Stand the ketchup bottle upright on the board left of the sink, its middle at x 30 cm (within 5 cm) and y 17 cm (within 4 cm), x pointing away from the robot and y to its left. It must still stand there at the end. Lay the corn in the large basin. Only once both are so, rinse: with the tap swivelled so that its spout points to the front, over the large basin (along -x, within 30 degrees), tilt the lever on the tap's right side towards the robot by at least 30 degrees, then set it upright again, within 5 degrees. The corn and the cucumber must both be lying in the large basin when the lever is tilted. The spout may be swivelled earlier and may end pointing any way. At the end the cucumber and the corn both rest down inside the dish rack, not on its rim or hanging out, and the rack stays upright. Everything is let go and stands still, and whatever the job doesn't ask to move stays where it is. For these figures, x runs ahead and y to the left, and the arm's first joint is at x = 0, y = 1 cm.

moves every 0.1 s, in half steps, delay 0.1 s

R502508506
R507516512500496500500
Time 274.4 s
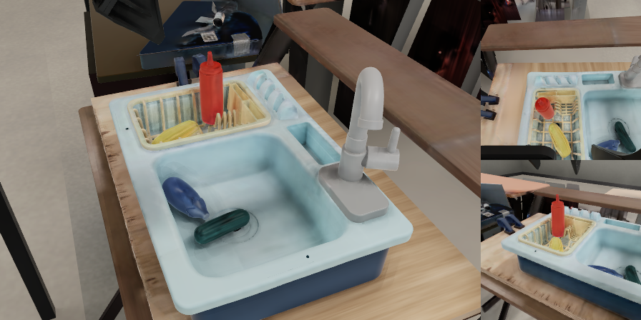C539 R478559385569567527536501407073

R515538527499492498490
R523562540499490498490
R526586554497486503495
R533594558496484501500
R532578551497488500500
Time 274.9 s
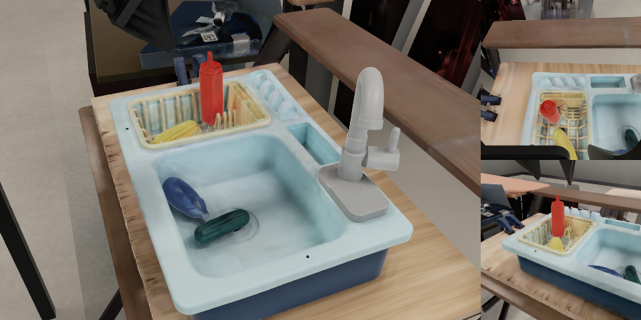C539 R480567390568567531541500409062

R529560544499490496500
R522534529501494494500
R515524518501496494500
R509520511
R504524507
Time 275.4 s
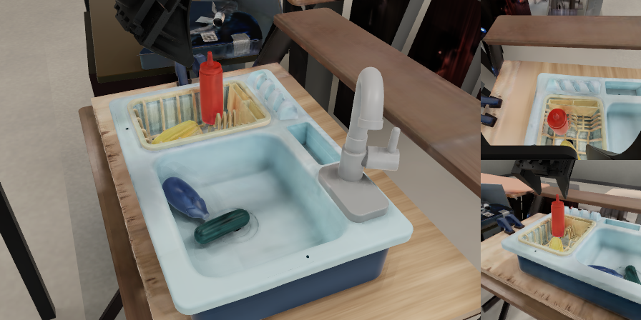C539 R484573396568565534544500410060

R498526504
R497528503495498504500
R495530504494498505500
R496526501495498507500
R497516500
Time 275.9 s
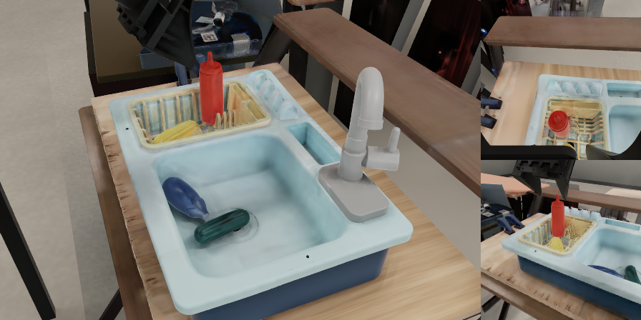C539 R485575397568565534545500411060

R500506497
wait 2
R503506500
R508510504
R520524512
R531534518
